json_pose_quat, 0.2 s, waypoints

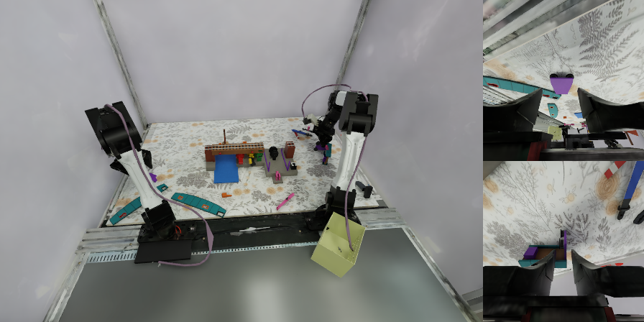R 412 -411 58, 10 26 -96, 91 -42 -2, 33. L 278 457 50, 0 3 -100, 93 -38 -1, 81. Camera -381 67 707, 73 -6 -69, -8 -100 0
{"right": {"position": [0.412, -0.411, 0.058], "rotation": [0.086, -0.834, -0.533, -0.115], "gripper": 0.033}, "left": {"position": [0.278, 0.457, 0.050], "rotation": [0.013, -0.830, -0.558, -0.008], "gripper": 0.081}}

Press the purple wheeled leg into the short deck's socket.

{"right": {"position": [0.415, -0.416, 0.053], "rotation": [0.076, -0.832, -0.535, -0.123]}, "left": {"rotation": [0.009, -0.828, -0.561, -0.009], "gripper": 0.082}}
